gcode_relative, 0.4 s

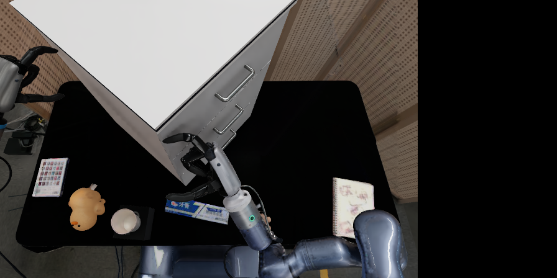R 320 33 483, -27 87 42, 88 4 47, 93, tips -12 80 135, -17 157 142, -21 85 84, -35 80 71, -51 87 61. L 551 316 457, 56 -58 -60, 63 -17 76, 90, tips -18 82 134, -12 158 137, 6 84 83, 22 84 71, 39 90 64. Camera 218 -34 886, 38 -1 -93, 0 -100 1

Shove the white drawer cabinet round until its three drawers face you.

T1 G91 G1 X0.0 Y10.2 Z0.1 A0.0 B0.2 C-0.1 S95.1
T2 G91 G1 X6.0 Y3.7 Z0.3 A0.1 B0.5 C0.4 S95.0
